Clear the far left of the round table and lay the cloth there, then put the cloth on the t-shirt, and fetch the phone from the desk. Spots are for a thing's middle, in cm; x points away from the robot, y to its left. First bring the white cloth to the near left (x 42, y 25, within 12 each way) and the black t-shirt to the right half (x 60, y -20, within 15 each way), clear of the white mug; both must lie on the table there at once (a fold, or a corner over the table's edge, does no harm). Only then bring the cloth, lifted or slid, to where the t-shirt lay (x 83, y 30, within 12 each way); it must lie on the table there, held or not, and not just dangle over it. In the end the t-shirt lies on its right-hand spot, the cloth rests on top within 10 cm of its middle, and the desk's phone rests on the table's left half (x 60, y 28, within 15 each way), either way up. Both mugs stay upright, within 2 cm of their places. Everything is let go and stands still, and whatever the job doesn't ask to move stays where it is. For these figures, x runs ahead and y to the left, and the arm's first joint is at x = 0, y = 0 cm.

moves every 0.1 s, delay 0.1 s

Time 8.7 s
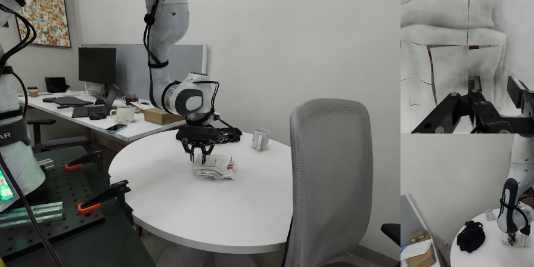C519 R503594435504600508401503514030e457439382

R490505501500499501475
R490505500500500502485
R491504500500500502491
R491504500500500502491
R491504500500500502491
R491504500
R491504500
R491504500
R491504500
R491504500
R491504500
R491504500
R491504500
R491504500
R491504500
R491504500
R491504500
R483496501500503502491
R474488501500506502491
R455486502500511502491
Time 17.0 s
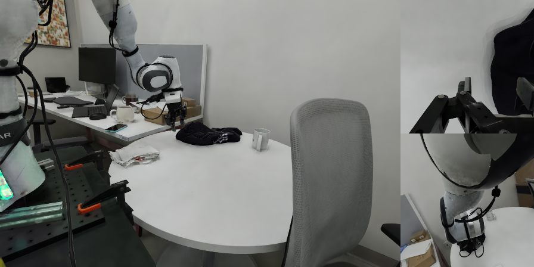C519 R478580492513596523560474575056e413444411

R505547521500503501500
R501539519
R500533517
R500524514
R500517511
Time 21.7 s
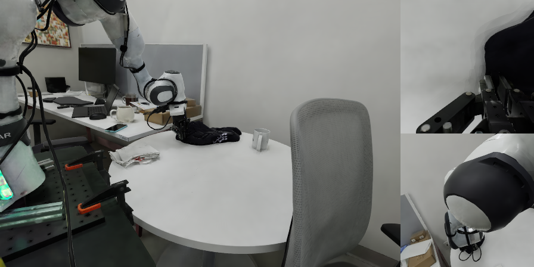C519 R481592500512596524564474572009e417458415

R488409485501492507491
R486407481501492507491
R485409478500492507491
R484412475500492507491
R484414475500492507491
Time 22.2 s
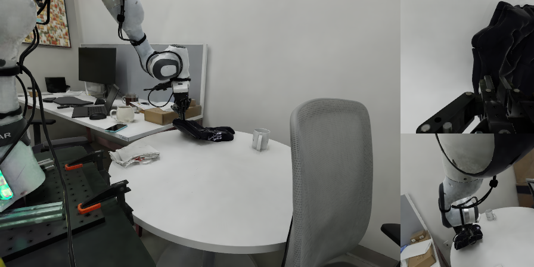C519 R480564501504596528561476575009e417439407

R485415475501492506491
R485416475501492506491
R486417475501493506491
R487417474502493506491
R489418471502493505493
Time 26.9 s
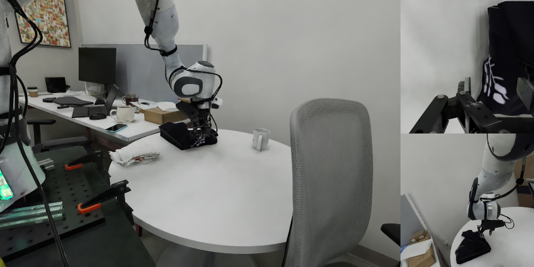C519 R502584481497596529440474576056e446446398

R510536515501497499500
R510532512501497499500
R510525509
R509520506
R507518504
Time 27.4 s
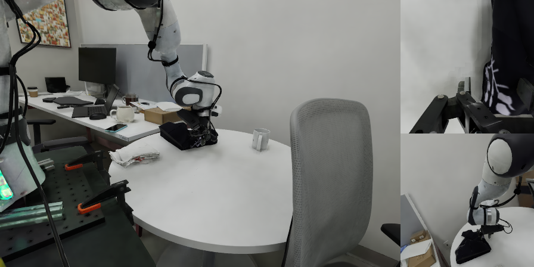C519 R503591485497595531439474575056e448455401

R506518502
R506518501
R506518501
R505517501
R504516501
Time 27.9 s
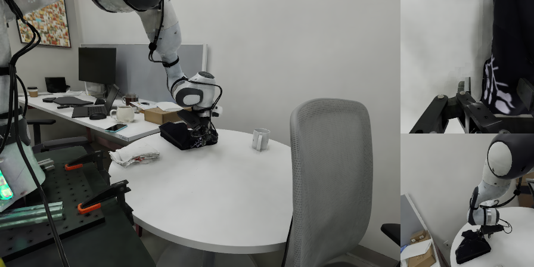C519 R504592485497595531439474574056e448456401

R504515501
R503514500
R503514500
R503514500
R503513500
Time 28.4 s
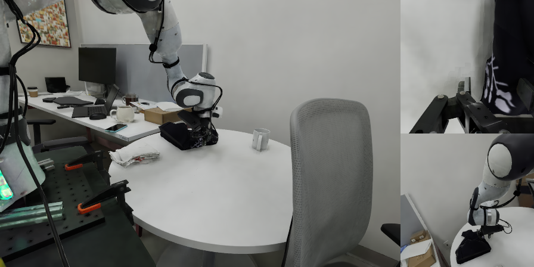C519 R504593485497595531438474574056e448457401

R503512500
R502511499
R502511499
R502511499
R505505497502499502500
R507499494505499504500
R509499493507499506500
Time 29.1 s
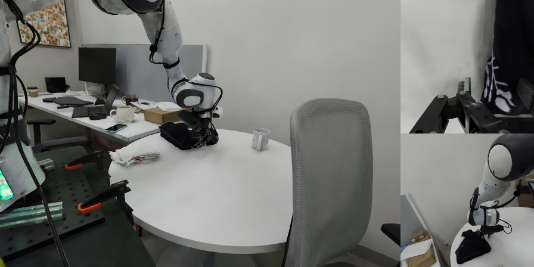C519 R504593486496595532438473574056e449457400

R510499492508499507500
R506503494507499506500
R501507497505499505500
R497510500504499505500
R496512503503499504500
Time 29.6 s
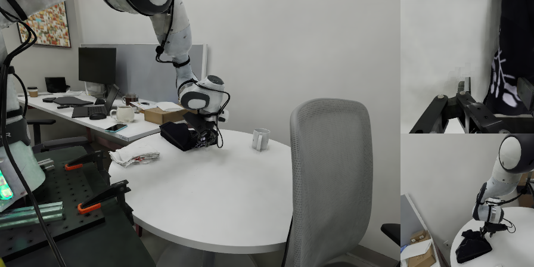C519 R508593483491592539439464571056e456458395

R496512503503499504500
R497509502502499503500
R497507501501499503500
R497507500
R497507500
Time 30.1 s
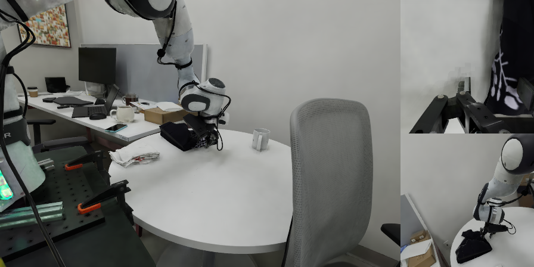C519 R508594484489591541440461570056e458460394

R497507500
R497507500
R497507500
R497507499
R497507499
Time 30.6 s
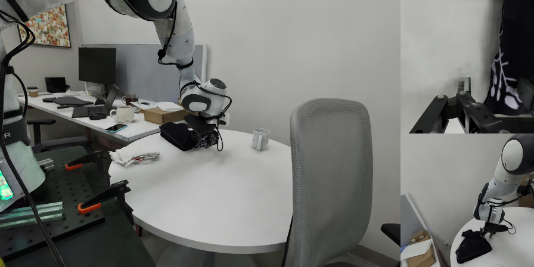C519 R508594484488590542440460569056e458460394

R497506499
R497506499
R497506499
R497506499
R497506499
R497506499
R497506499
R497506499500499500460
R497506499500499500460
R497507498499500500460
R500511495499500499460
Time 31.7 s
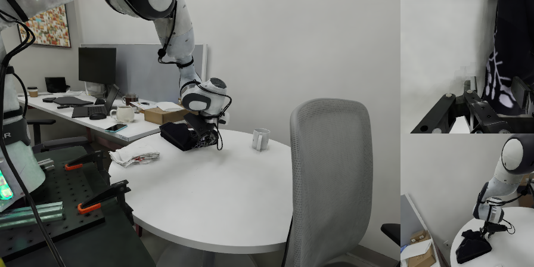C519 R507593486487589543440458568039e458460393

R502514492498501499466
R505516488498501498477
R507519485497501498485
R506519485497501498489
R506519485497501498489
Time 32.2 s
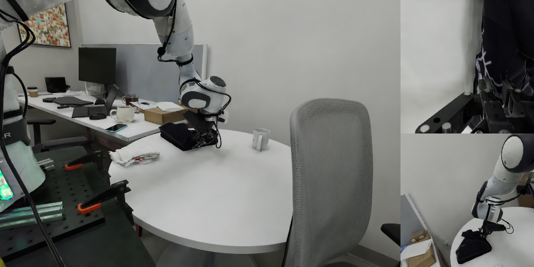C519 R505591488485589544440457567011e458459393

R506519485497501498489
R506519485497501498490
R506519485497501498490
R506519485497501498490
R506519485497501498490
R506519485497501498490
R506519485497501498490
R506519485497501498490
R506519485497501498490
R506519485497501498490
R506519485497501498490
R506519485497501498490
R506519485497501498490
R508510487497501498490
R510501488498501499490
R514497481
R518493475498501498490
R522493466497501497490
R522494459497500496490
R522494448495500495490
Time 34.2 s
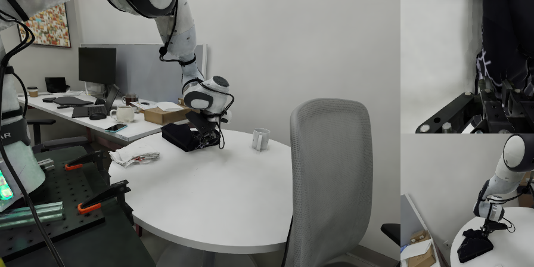C519 R510591484487589544440457568011e459458392

R522494440494501494490
R524493431493501493490
R525493426493501493490
R525493423492501493490
R525493422492501493490
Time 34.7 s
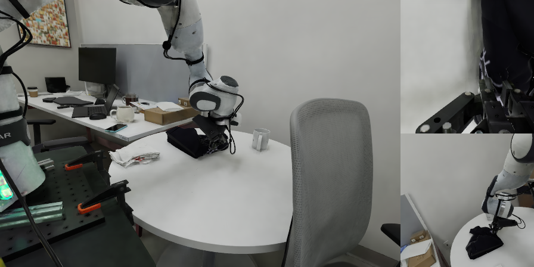C519 R520591467492591541439463570011e463454385

R524493423492500493490
R523493424492500493490
R523493424491500493490
R523493424491500493490
R523493424491499494490
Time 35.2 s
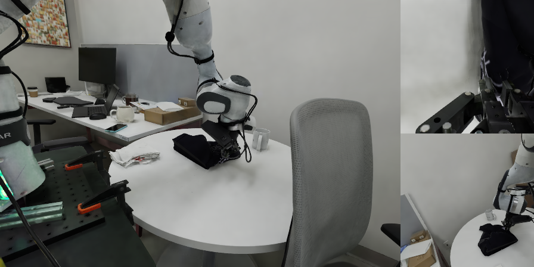C519 R532591444498593536439471573010e466449378

R523493424491499494490
R524493424488500490490
R524493424486501487490
R523493426484501484490
R522493427483501483490
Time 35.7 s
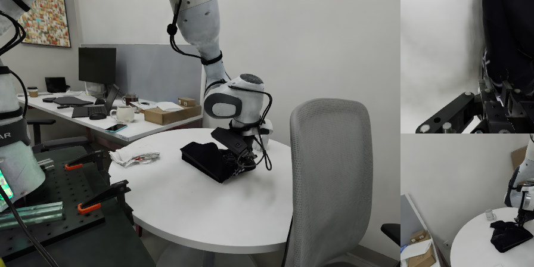C519 R543591421507596526438484577011e467447372

R521494427482502484490
R521494427481502485490
R518494433482503487490
R517495440484503488490
R514495453487503490490
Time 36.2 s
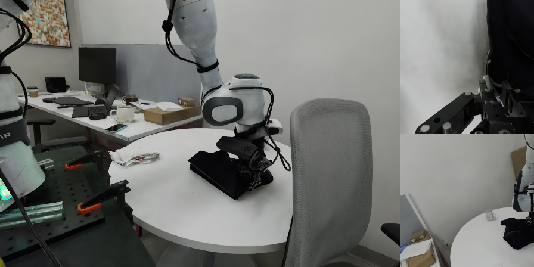C519 R553590398524597507438510578010e465446376

R511496462489502492490
R509497469491502494490
R508498472492502494490
R505498476494502495490
R503499481495502496490
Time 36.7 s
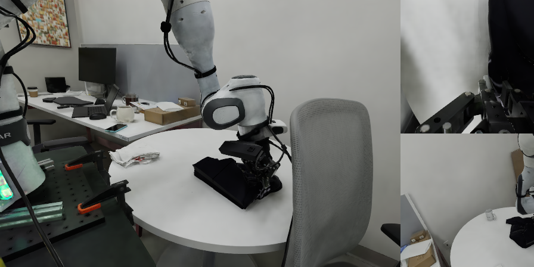C519 R557589389530595498440521577010e463447380

R502499483496502497490
R501499484496502497490
R501499485497502497490
R501499485497502497490
R501499486497502498490
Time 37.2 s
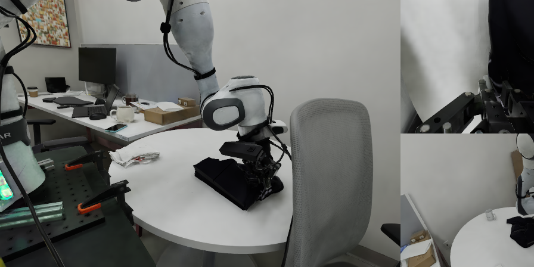C519 R557589388531595496440523577010e463448381

R501498486497502498490
R500493487497502498540
R499489490498501498540
R497481495499501498540
R496473502501501498537
R494458509502501499528
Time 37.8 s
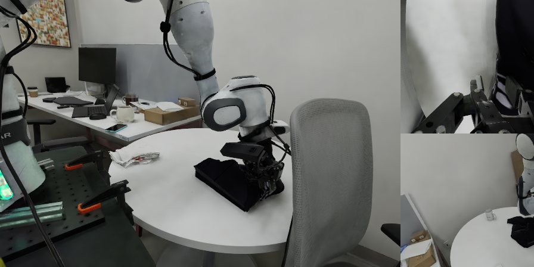C519 R558589385532594494441525577035e462447382

R491445514503500499518
R480430523504500500509
R468421531505501502500
R447432543507501504500
R430447553509500505500
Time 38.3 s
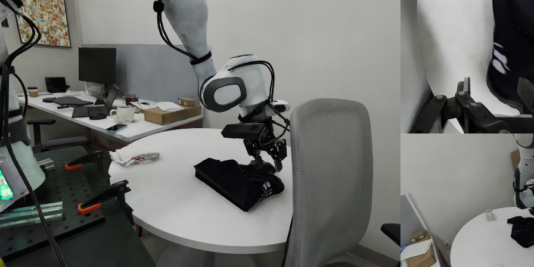C519 R558572392536593496441526577058e455438383

R418466557509500505500
R414478556509500505500
R413484554509500505500
R415486552510500504500
R414488545509500505500
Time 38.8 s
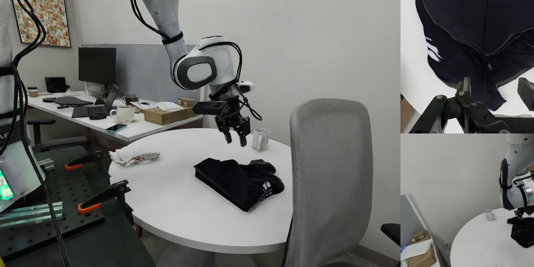C519 R532564414531595505439516577058e439425384

R412490539508501506500
R410493534507501507500
R409494532506501508500
R409496531505501508500
R410496530504501508500
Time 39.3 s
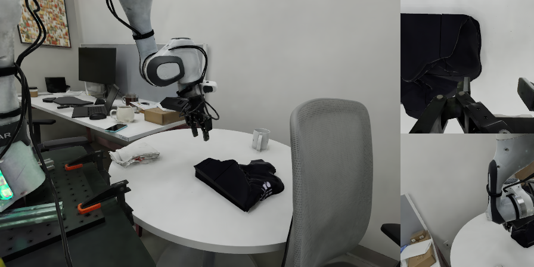C519 R501567430522597510437506577058e428420385

R410496530504501508500
R410497529503502508500
R411498529502502509500
R411498530501502509500
R412501532500502506500
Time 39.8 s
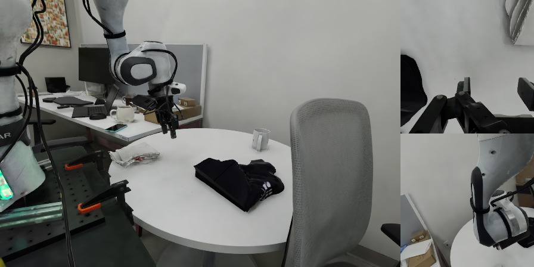C519 R469571443513598512436499576058e417418389

R414503533500502503500
R416507535499503500500
R419512535498503498500
R431524536498502497500
R442535536499502497500
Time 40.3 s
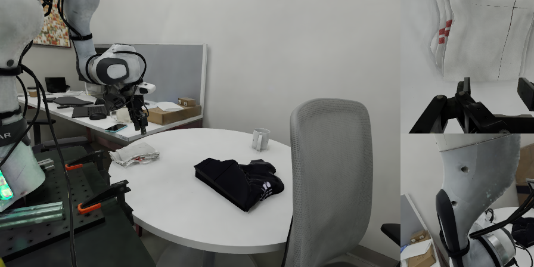C519 R436574457511599511436498577058e400421394

R467543528499502498500
R488546521
R502541516
R507534513
R506525512502502501500
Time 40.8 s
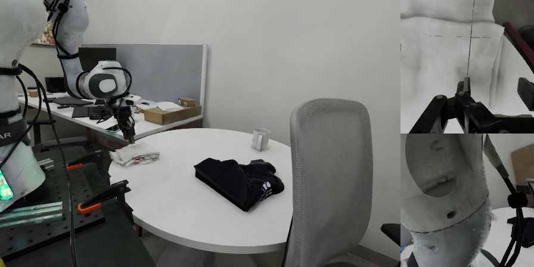C519 R424590464514599509436502577058e390433404

R504520512502502501500
R500500500500500500500
R500500500
hold
R500497499
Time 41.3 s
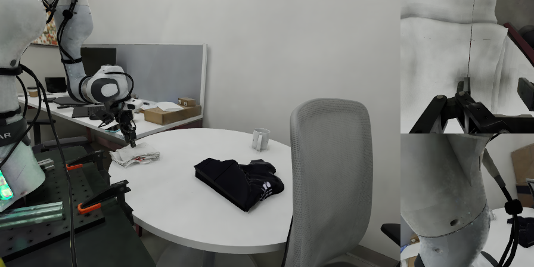C519 R425592464513599508437502577058e392435406

R500496499
R500496499
R500495499
R499495499
R499495499
R499495499
R499495499498499503500
R498495500496499507500
R498495501495499511500
R499493504495499513500
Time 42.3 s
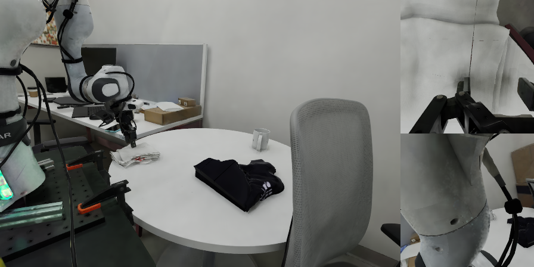C519 R425593463512599506436503577058e393435406

R498494505496500512500
R497496506497500509500
R494497505498499507500
R491499505498499505500
R490502504498499504500
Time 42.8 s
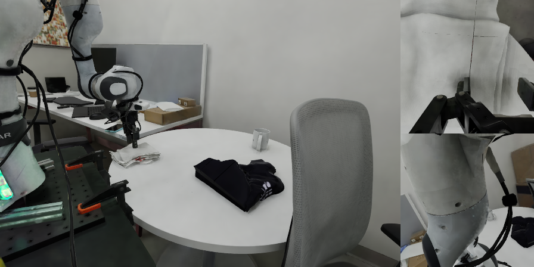C519 R426594464504600501436501577058e399435406

R491504504498500504500
R493504504499500503500
R495503504499500503500
R495501504
R496500504
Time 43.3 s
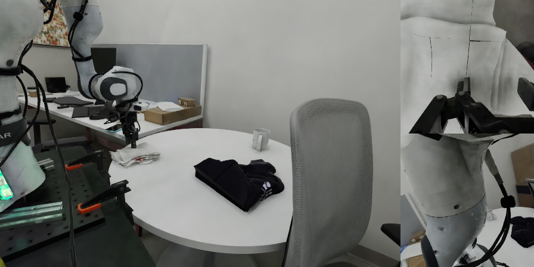C519 R425594464503600500436502577058e399436407

R496500503
R496500503
R497500503
R498500502
hold
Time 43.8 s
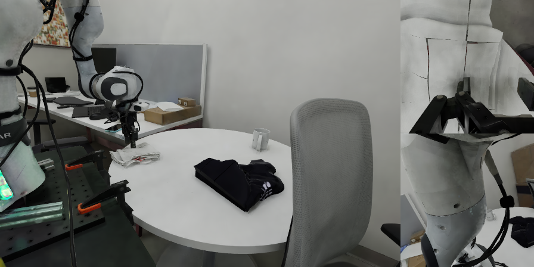C519 R424595464501600500436501577058e399436407

hold
hold
hold
hold
hold
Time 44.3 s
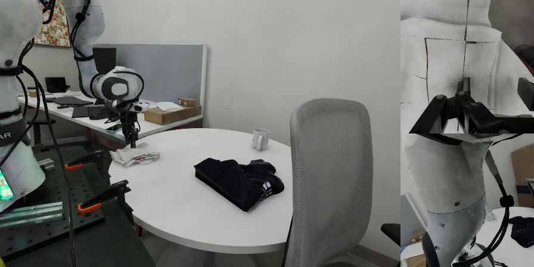C519 R424595465500600500436500577058e400436407

hold
hold
hold
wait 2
R500499500500500500460
R500499500500500500460
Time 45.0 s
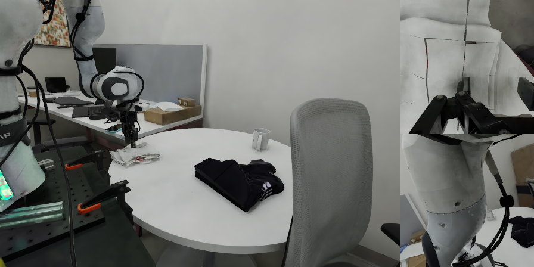C519 R424595465500600500436500577057e400436407

R500499500500500500460
R500500500500500500460
R498500499500500500465
R498501499500500500475
R498500499500500500485
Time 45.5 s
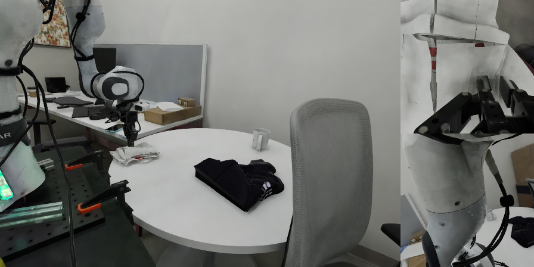C519 R424594465500600500436500577012e400436407

R498501499500500500491
R498501499500500500491
R498501499500500500491
R498501499
R498501499
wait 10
R506494505
R513488510
R527484523500498499491
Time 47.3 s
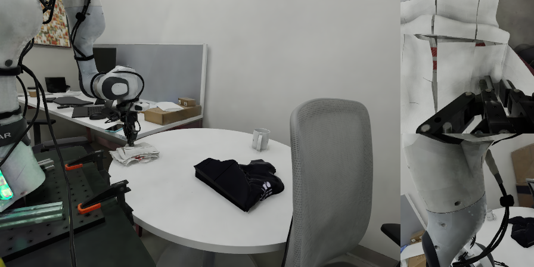C519 R424594465500600500436500577009e401436407

R541481534501497499491
R553484543502494498491
R560491548502492498491
R563498550503490497491
R564504552503489497491
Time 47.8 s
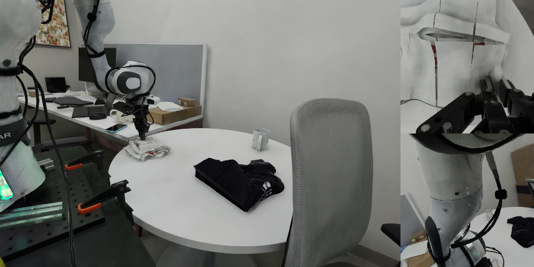C519 R437589477502600502431500573009e405437408

R563507553504489496491
R562508555506489496491
R560508555507489495491
R559508556508489495491
R560507557509490495491
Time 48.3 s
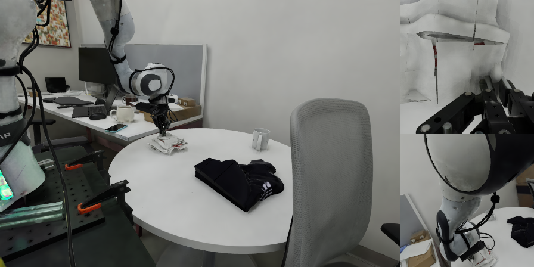C519 R458589495506599510423499564009e416448412

R560506558509490494491
R560506557509490494491
R559506556508490493491
R551507550507491494491
R544506544506492494491
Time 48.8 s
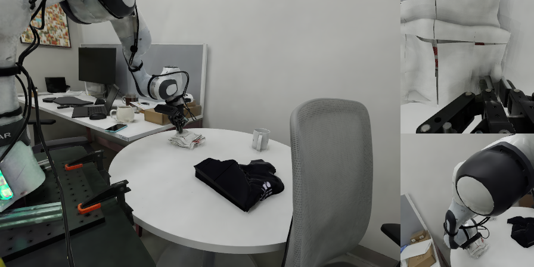C519 R478590512512597521416498555009e426462414

R535506537505493495491
R528505531504494496491
R523503526503495497491
R520502522503495497491
R515501517502496498491
